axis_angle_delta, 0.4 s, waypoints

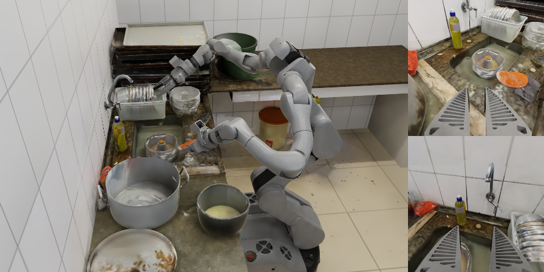R 591 -314 270, 82 22 -53, 27 -96 1, 70. L 461 57 140, 49 -57 -66, -75 -66 1, 35. Camera 517 1574 1254, -8 -82 -56, -100 10 0

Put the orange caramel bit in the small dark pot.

right position: 0.1 0.0 0.2; rotation: 0.79 -0.61 -0.10 0.3
left position: 6.0 -13.4 -3.9; rotation: -0.72 -0.69 -0.05 8.5; gripper: 3.6
